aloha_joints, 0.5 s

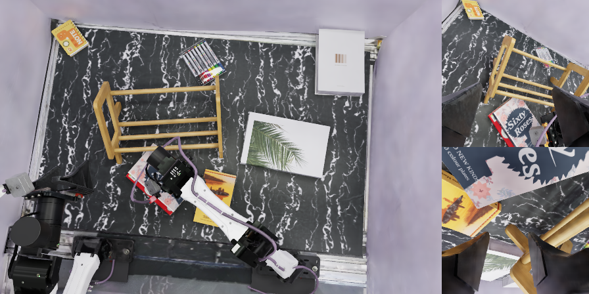R joints 55 125 112 -72 1 -70, 281 25 96, 7 5 -100, 82 57 9, 51. L joints -1 41 66 -40 -6 -28, 244 302 358, 96 10 -25, 20 -88 43, 93. Camera 212 -69 1231, 13 1 -99, 8 -100 0
[-0.013, 0.711, 1.155, -0.692, -0.112, -0.497, 1.00, 0.953, 2.175, 1.950, -1.258, 0.023, -1.222, 0.55]

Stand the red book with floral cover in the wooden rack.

[-0.013, 0.711, 1.155, -0.692, -0.112, -0.497, 1.00, 0.991, 2.347, 2.129, -1.364, 0.075, -1.526, 0.54]
